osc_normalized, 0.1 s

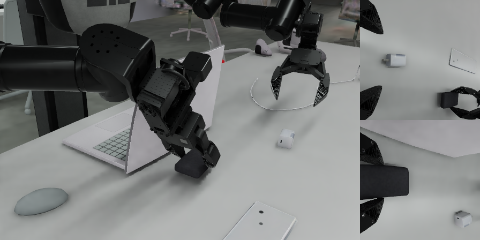R 405 -81 41, -6 56 -83, 100 9 0, 62. L 497 251 90, 15 -69 -71, -98 -22 0, 92. Camera 753 -629 443, -53 73 -43, 80 60 3

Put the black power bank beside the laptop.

[-0.023, 0.007, -0.032, 0.000, 0.000, 0.000, 0.56, 0.000, 0.000, 0.000, 0.000, 0.000, 0.000, -1.00]
